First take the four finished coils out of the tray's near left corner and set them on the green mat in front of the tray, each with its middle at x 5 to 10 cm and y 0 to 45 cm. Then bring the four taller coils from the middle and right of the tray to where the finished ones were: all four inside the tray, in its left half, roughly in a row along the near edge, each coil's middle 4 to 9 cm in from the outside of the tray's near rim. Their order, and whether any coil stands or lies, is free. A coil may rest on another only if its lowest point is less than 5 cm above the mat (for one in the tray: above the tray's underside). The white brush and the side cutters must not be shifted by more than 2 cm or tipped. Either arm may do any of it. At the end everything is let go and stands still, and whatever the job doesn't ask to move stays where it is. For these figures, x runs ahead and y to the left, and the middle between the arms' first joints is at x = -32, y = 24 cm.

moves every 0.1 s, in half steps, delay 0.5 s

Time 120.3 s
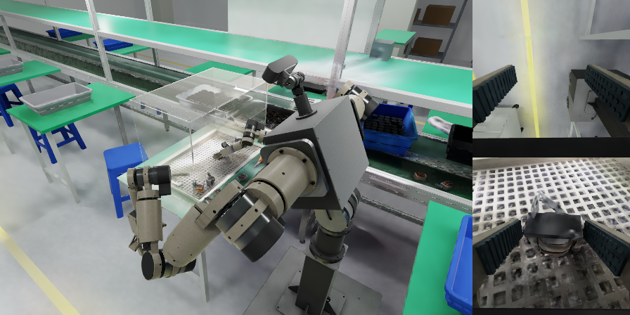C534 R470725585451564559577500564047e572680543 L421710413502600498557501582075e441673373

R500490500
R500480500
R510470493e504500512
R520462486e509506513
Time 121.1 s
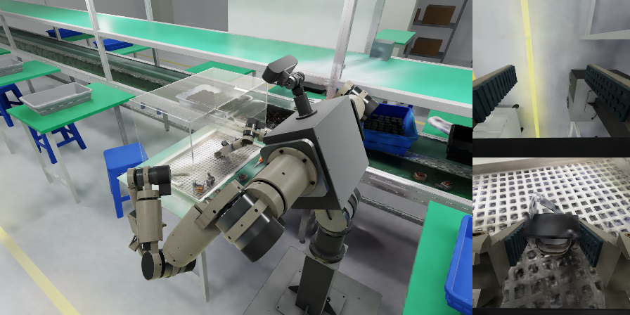C534 R471721585451565559577500564046e573680543 L421710413502600498557501582075e441673373

hold
hold
hold
R496504488500496500490e504504495
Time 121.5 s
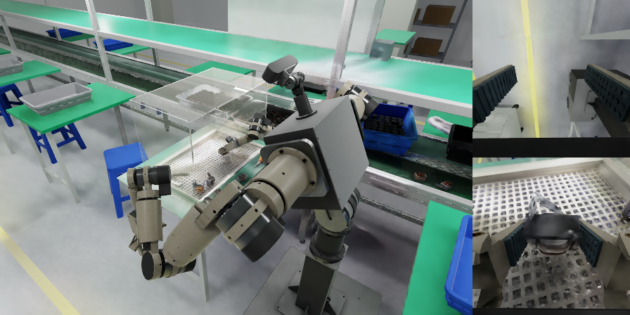C534 R476713580451564559577500564046e575682543 L421710413502600498557501582075e441673373

R491516460498484497490e511510485
R484528426497470495490e522520472
R480530399498460497490e533524460
R483526387499456498490e538526453
R486520387498456501490e539524455
R491510401498464504490e536518457
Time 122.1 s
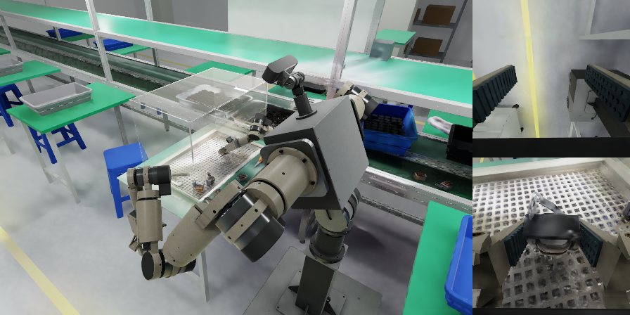C534 R476715577448565556573499568046e577684541 L421710413502600498557501582075e441673373

R495502425501474504490e529512465
R497500455500484503490e517508478
R500500483498494501490e507502493
hold
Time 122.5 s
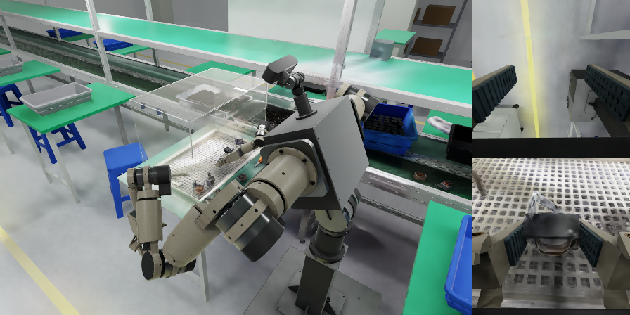C534 R471720553434566536547499588046e583688533 L421710413502600498557501582075e441673373

hold
hold
hold
R500508500
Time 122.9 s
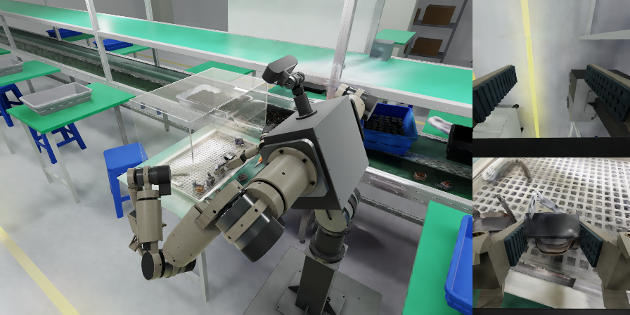C534 R470720543428564526535501594046e588690528 L421710413502600498557501582075e441673373

R500516500
R500518500
R500516500
R501510502e501502519
R501506502e499502523
R498502501503498500514
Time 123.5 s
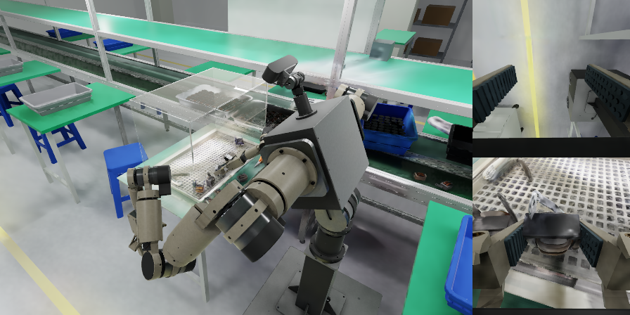C534 R470721543428564526535501594046e588691528 L421710413502600498557501582075e441673373

R500500500503500500511
R500500500500500500510
R500500500
R501488502
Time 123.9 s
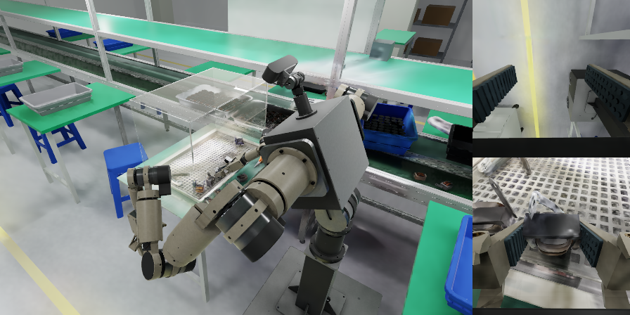C534 R471724543428564526535501594046e589691530 L421710413502600498557501582075e441673373

R500478500
R507466495e492496513
R517456493e495498513
R527452490
